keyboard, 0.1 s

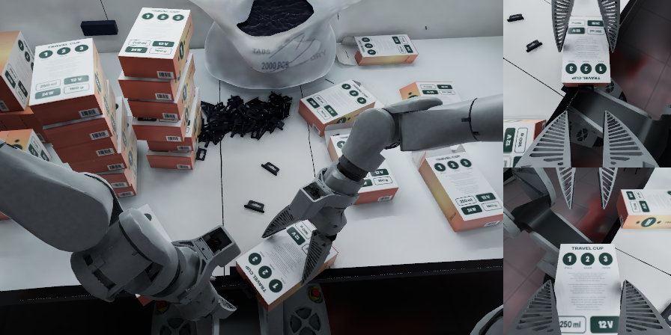R 72 746 331, -44 84 -32, -58 0 81, 119. L -61 700 234, 24 96 18, 59 0 -81, 60. Camera 804, 0 79 61, 100 0 0

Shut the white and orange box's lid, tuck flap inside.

R> d1 L> x1
